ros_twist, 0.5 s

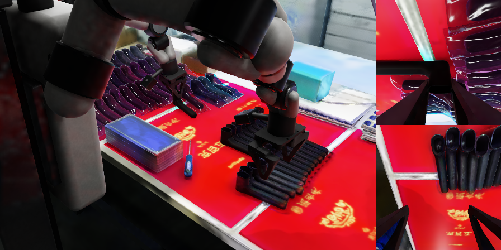R 302 -335 121, -1 -2 -100, 100 -1 -1, 90. L 515 193 47, 24 -5 -97, 22 98 0, 32. Camera -324 -666 631, 62 59 -51, 69 -72 0

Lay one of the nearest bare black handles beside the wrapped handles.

right_twist: {linear: {x: 0.000, y: 0.000, z: 0.000}, angular: {x: 0.00, y: 0.00, z: 0.00}}
right_gripper: {position: 0.089}
left_twist: {linear: {x: 0.000, y: 0.001, z: 0.015}, angular: {x: 0.01, y: 0.02, z: 0.02}}
left_gripper: {position: 0.052}
